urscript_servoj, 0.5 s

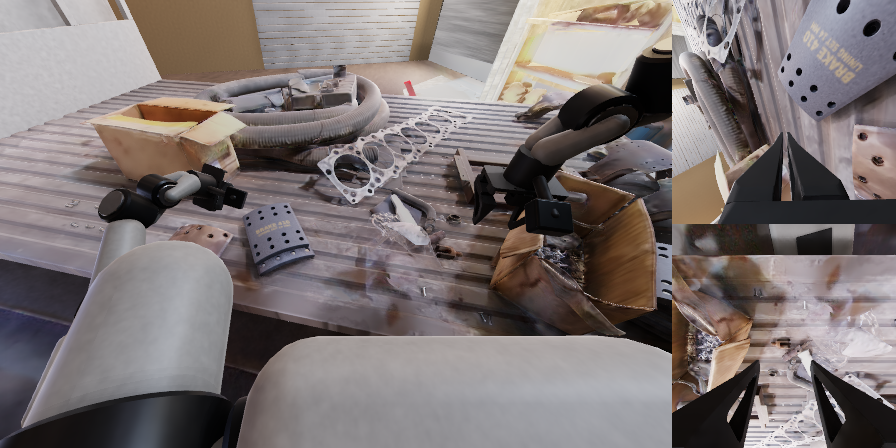R joints -97 75 -87 -108 -13 -53 -67, 359 -230 242, 0 0 -100, 21 98 0, 59. L joints 4 39 30 -113 -31 -36 -71, 558 332 148, 63 -33 -71, -63 32 -71, 4. Torso joints 440. Base. Camera 65 61 536, 70 0 -72, 0 -100 0
servoj([-1.6877, 1.3022, -1.5231, -1.8801, -0.2192, -0.9284, -1.1677]) # right
rq_move(89) # right
servoj([0.0771, 0.6862, 0.5156, -1.9660, -0.5413, -0.6366, -1.2423]) # left
rq_move(242) # left
set_torso([0.440])
set_base([0.000, 0.000, 0.0000])

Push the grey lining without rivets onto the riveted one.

rq_move(85) # right
rq_move(241) # left
set_base([0.023, -0.010, 0.0083])
